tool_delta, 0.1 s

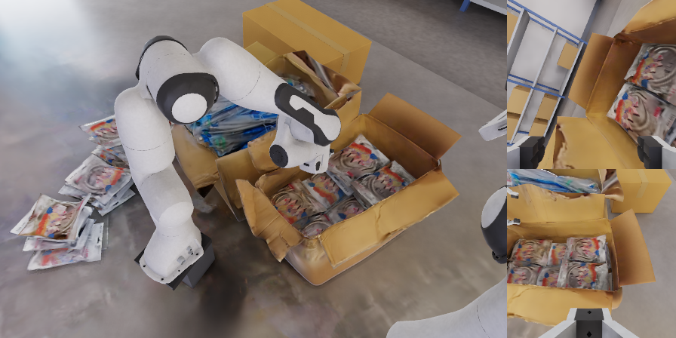R 658 643 665, -28 88 38, 81 0 58, 0. L 266 801 768, 69 39 61, -2 85 -52, 75. Camera 1257, 0 78 62, 100 0 0

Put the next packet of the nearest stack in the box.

R500500500500500500500 L465452458503494487503
